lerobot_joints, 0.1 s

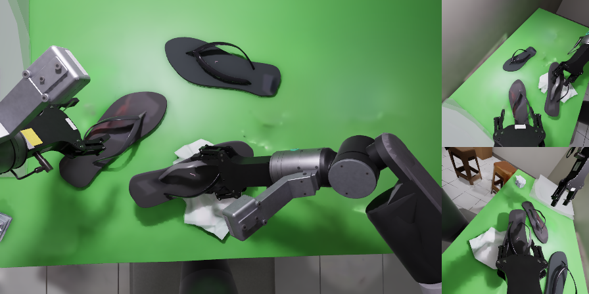R joints 4 35 -36 -100 -15 -7 60, 268 8 97, -5 76 -64, 90 32 30, 59. L joints -26 72 54 -118 -50 47 -14, 357 199 151, 28 -36 -89, -79 -61 0, 69. Camera 302 32 689, 2 -9 -100, -1 -100 9
{"right_j1.pos": 3.6, "right_j2.pos": 34.7, "right_j3.pos": -36.3, "right_j4.pos": -99.9, "right_j5.pos": -15.0, "right_j6.pos": -7.4, "right_j7.pos": 60.1, "right_grip.pos": 84, "left_j1.pos": -25.6, "left_j2.pos": 71.6, "left_j3.pos": 53.5, "left_j4.pos": -117.7, "left_j5.pos": -50.2, "left_j6.pos": 46.8, "left_j7.pos": -13.5, "left_grip.pos": 98}

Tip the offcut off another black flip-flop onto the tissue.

{"right_j1.pos": 6.1, "right_j2.pos": 32.3, "right_j3.pos": -39.1, "right_j4.pos": -99.4, "right_j5.pos": -16.6, "right_j6.pos": -4.9, "right_j7.pos": 59.0, "right_grip.pos": 27, "left_j1.pos": -25.6, "left_j2.pos": 71.6, "left_j3.pos": 53.5, "left_j4.pos": -117.7, "left_j5.pos": -50.2, "left_j6.pos": 46.8, "left_j7.pos": -13.5, "left_grip.pos": 100}
